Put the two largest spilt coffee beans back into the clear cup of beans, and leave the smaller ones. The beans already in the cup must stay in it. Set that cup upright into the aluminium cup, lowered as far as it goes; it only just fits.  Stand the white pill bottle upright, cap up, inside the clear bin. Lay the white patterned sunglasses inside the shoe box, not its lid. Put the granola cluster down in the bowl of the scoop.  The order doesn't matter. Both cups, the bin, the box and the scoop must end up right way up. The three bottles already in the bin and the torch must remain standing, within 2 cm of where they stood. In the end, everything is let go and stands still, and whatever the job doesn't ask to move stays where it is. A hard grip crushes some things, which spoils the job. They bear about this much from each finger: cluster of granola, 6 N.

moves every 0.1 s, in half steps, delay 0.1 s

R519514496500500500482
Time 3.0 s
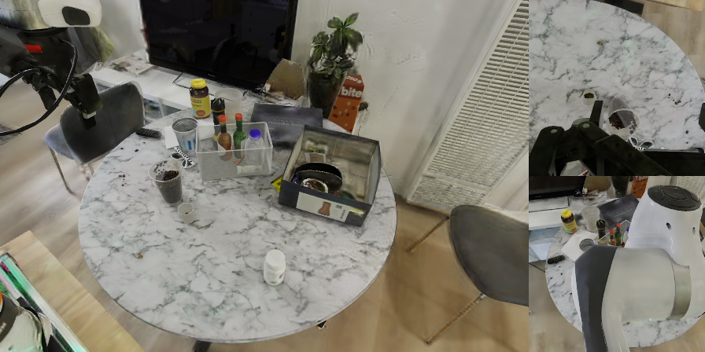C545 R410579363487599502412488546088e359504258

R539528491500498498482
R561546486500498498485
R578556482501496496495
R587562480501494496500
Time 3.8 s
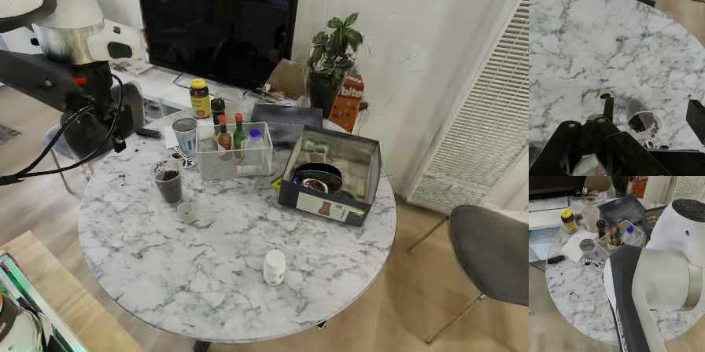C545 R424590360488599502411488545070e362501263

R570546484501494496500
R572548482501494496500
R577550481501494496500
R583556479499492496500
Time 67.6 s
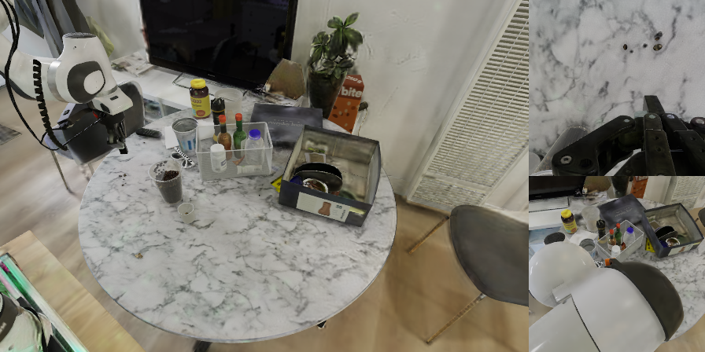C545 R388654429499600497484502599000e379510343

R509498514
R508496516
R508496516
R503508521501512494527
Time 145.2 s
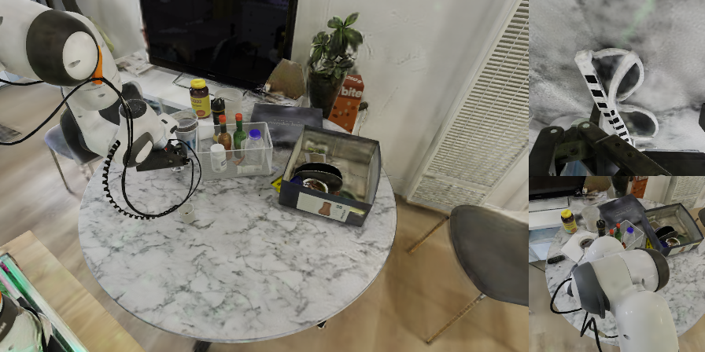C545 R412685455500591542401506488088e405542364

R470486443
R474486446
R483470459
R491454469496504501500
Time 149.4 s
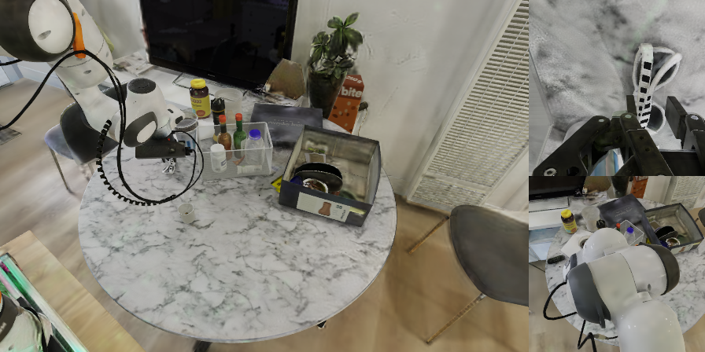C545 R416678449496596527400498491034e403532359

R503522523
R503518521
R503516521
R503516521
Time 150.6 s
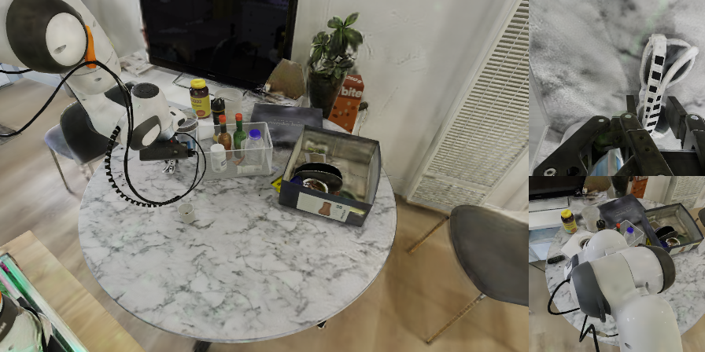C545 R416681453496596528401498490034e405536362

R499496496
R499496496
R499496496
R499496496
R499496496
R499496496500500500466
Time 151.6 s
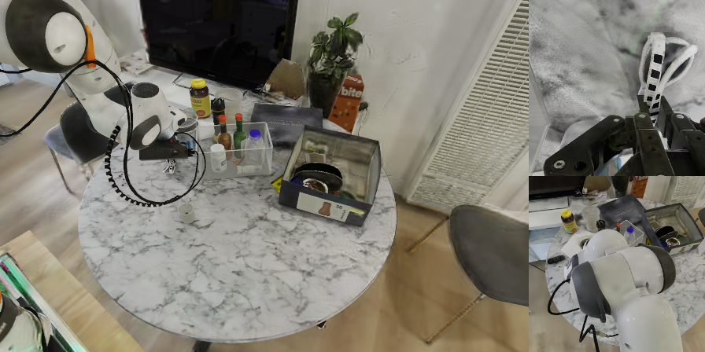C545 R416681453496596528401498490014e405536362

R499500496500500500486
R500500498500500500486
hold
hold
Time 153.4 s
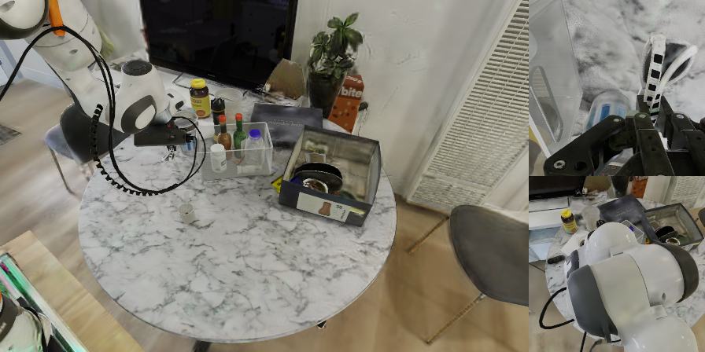C545 R422660447500595530400502495014e401520351

R579390404491512496490
R589404406493512496490
R588424418495510497490
R583442430495508495490
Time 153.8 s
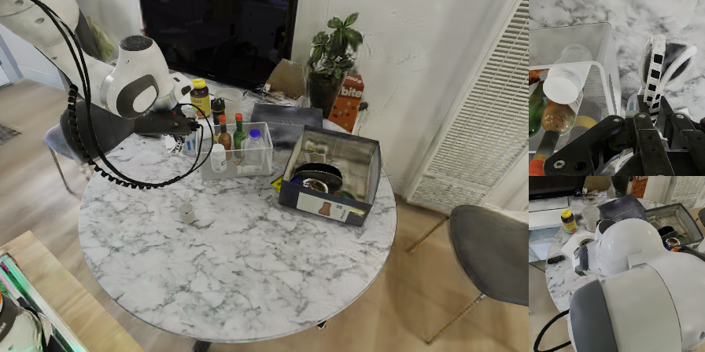C545 R435644435506596528400505503014e399508338

R574456440495504495490
R549472458
R552476463494500499490
R560478465495500497490
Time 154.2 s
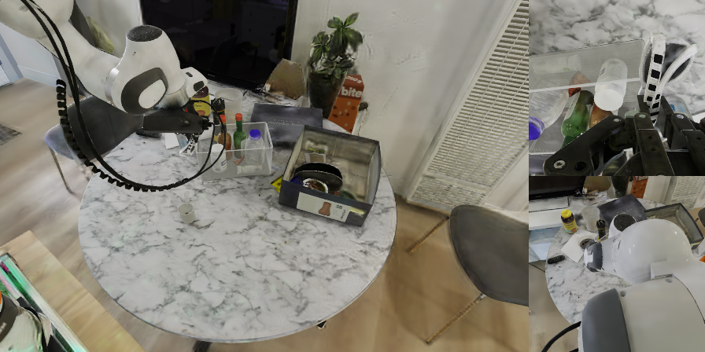C545 R447637427510596527401508509014e399504330

R575474463495500497490
R561478469
R566480473497500497490
R572480474497500497490
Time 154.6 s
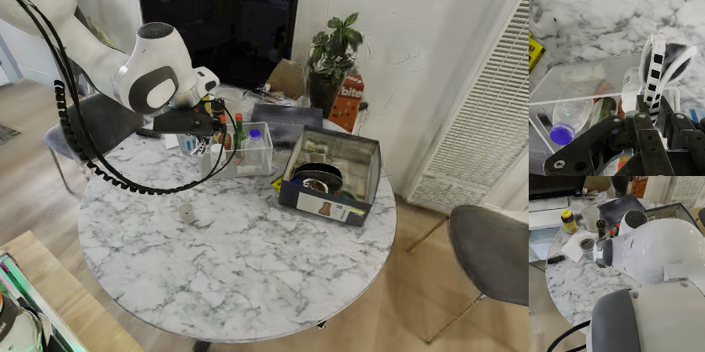C545 R457634421513596525401510512014e400503328

R582480475497500495490
R566484481
R572486484497498497490
R576488485497500497490
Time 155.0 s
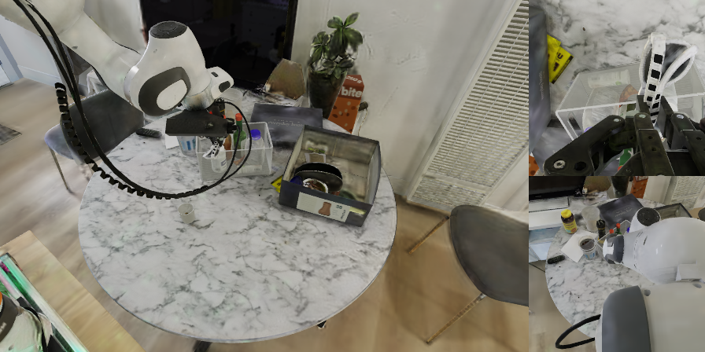C545 R467632416516595525402512516014e401502326

R589488482497500497490
R575494489
R580500493497500497490
R583504495497500497490
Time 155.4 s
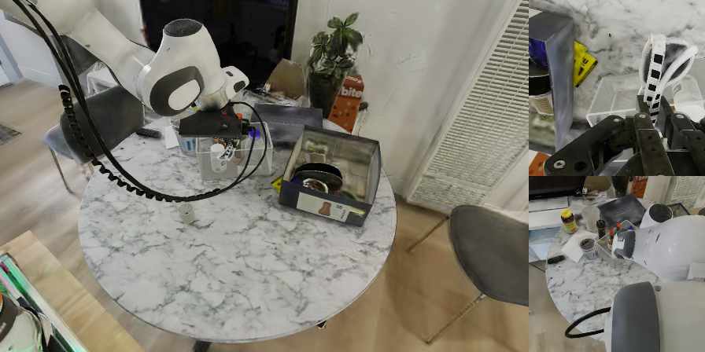C545 R478629412519595525403514519014e403503325

R596508494497502497490
R581510499
R584512500497500497490
R588514503497500497490
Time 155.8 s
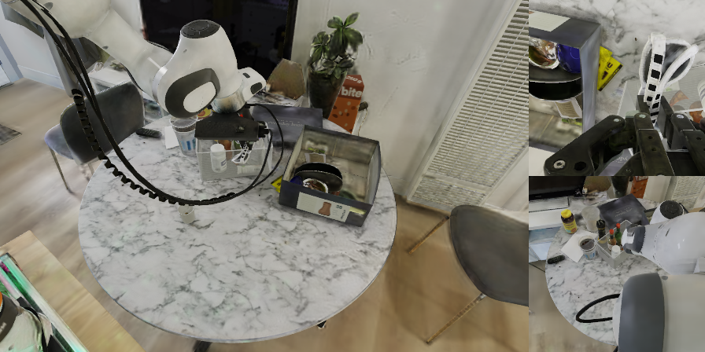C545 R489629409522595524404517523014e407504326

R598514501497500497490
R583514504
R587516505499500498490
R591518506499500498490
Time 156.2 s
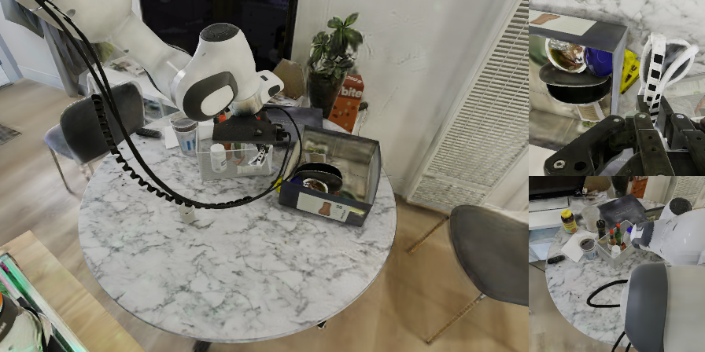C545 R500629406525594522405519526013e411507328

R599518506499502498490
R583518508
R586520509498500500490
R590522511500500500490
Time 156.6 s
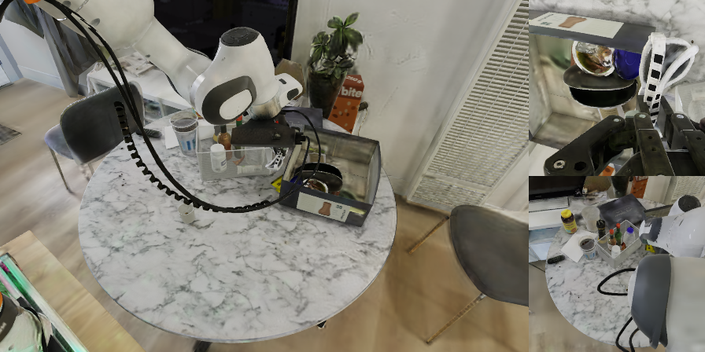C545 R512630404529593521407522530013e415510330

R602524510500500498490
R584524512
R587526513498500500490
R591528516500500500490
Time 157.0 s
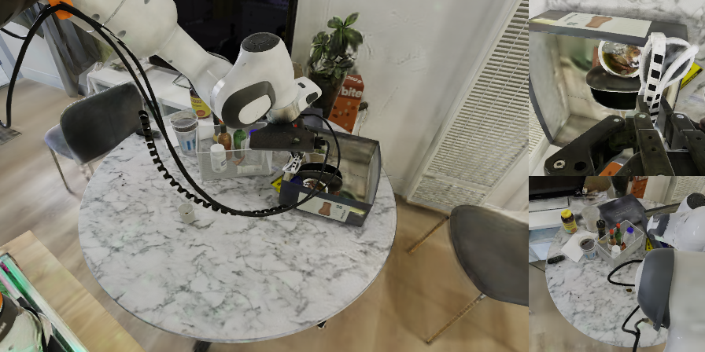C545 R524631402531593521408524532013e421515332

R601528516500502498490
R585528516
R587532515500500500490
R592534518500500500490
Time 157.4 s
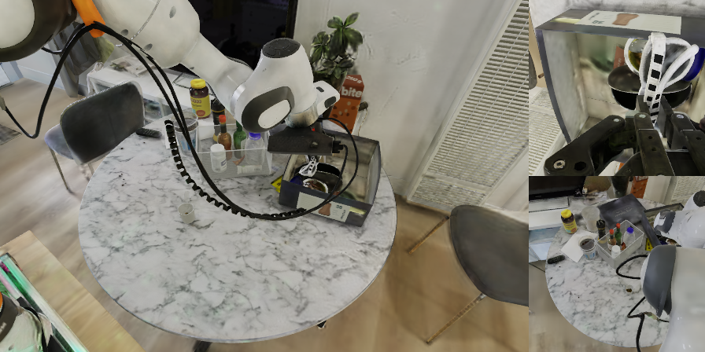C545 R535632401534592520410525536013e426520334

R602534519500500498490
R586530519
R587536521500498498490
R591538522500500498490
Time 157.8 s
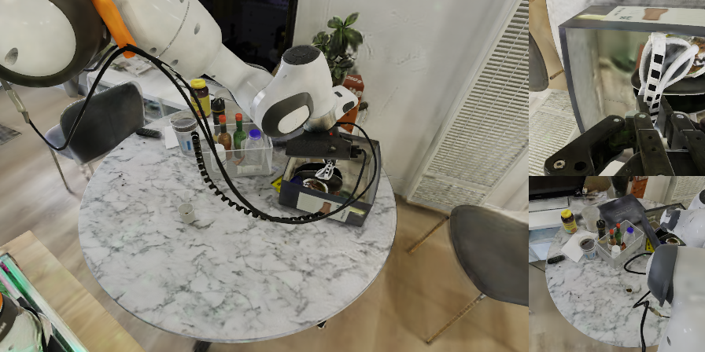C545 R547635401536591519412527539013e432528336

R599540524
R583538522
R587542525502500499490
R590546528
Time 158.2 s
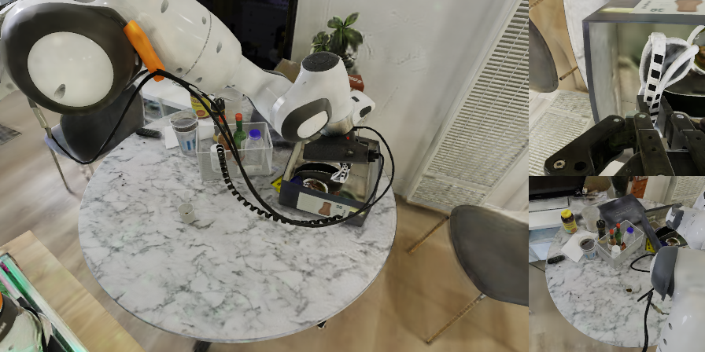C545 R558638401538591518413529540013e438537337

R589548530502500499490
R580556528
R567564529502502499490
R545584527
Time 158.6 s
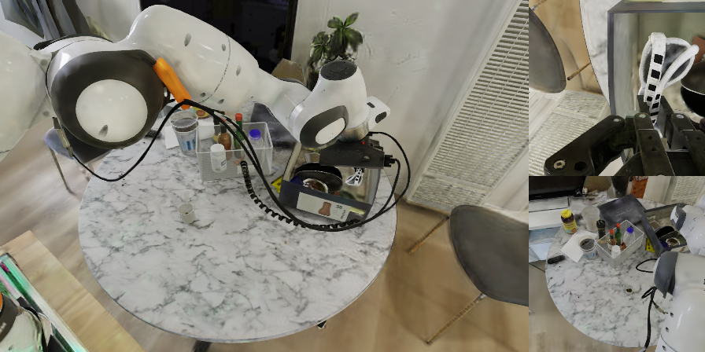C545 R569642402540590517414530541013e444549338

R527600525
R515594524
R511592521
R512584519
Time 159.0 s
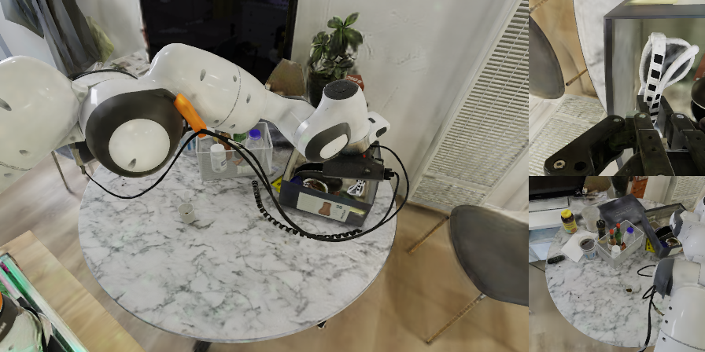C545 R572654403540590516414530542013e447561339

R512576517
R510570517
R510560517506498499490
R508552516506498499490
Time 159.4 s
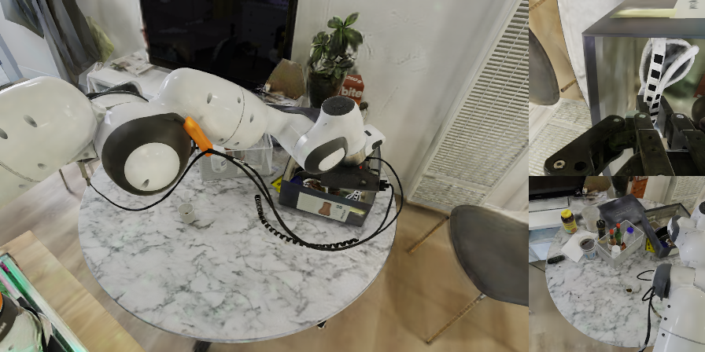C545 R572663403539591516414530542013e448569339

R508544516506498499490
R506538516506498499490
R504536517506498499490
R502534517
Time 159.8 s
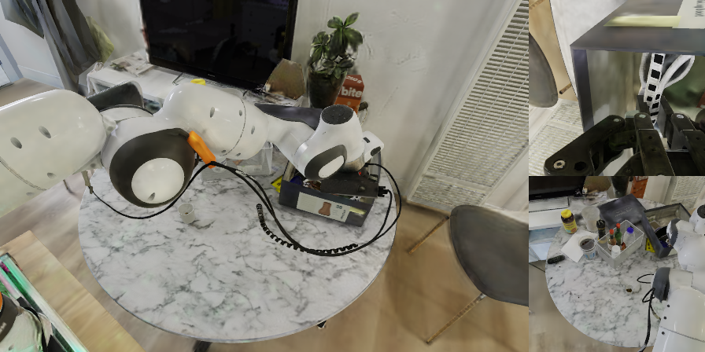C545 R573668403540590516414531542013e449575338

R500536516
R501534515
R501528515
R501522515
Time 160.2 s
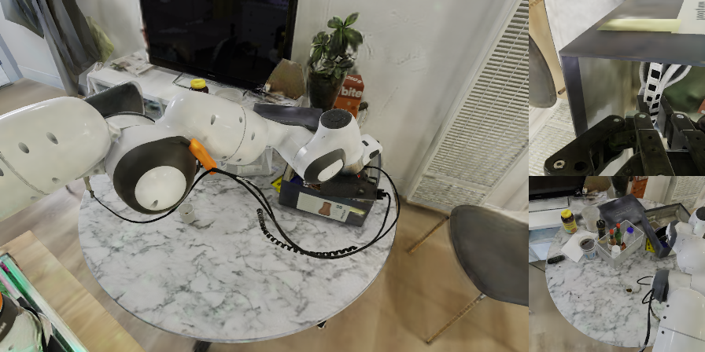C545 R573670403540590516414531541013e449578338

R499518514
R499516512
R497516512
R498514510
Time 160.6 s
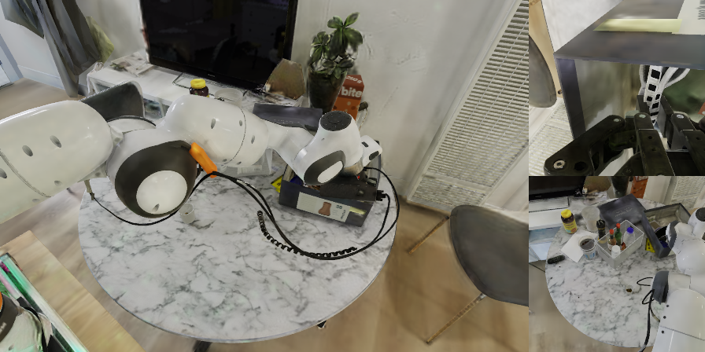C545 R574671404540590517414530542013e449580338

R500508508
R501502506
R501496504
R500496502
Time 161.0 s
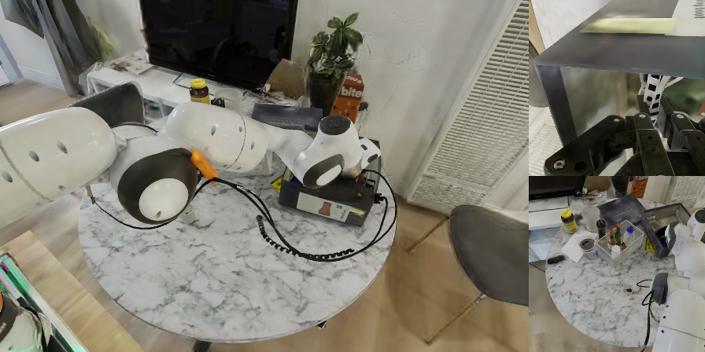C545 R574673405540590519415530543013e449583337

hold
hold
R497500497
R497502497
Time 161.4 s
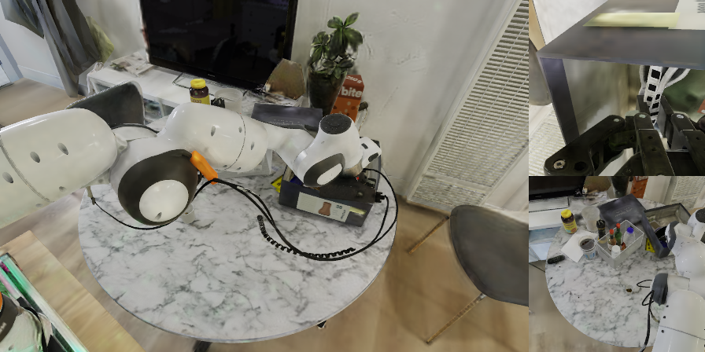C545 R574673405540590519414530542013e449583337

hold
hold
hold
hold
R499500498500502500514
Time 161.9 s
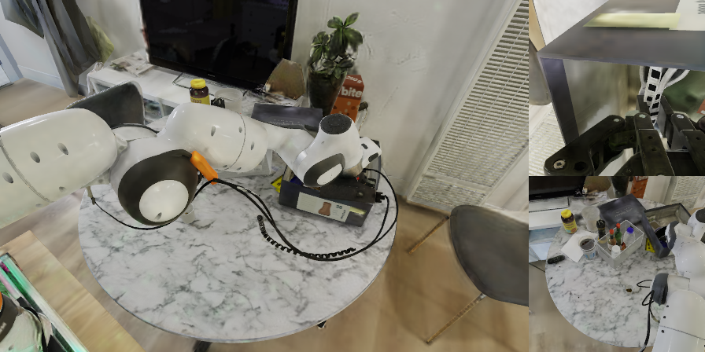C545 R574673405540590519414530542013e449583337

R499500498500502500511
R498498500500502500511
hold
R500496500
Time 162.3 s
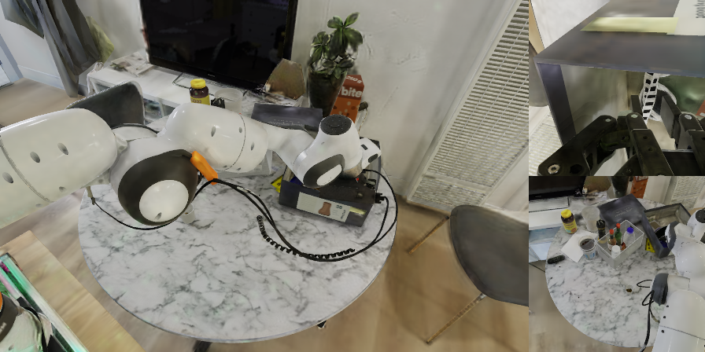C545 R573673405540590519414529542025e449583337

R500496500
R500496500
hold
hold
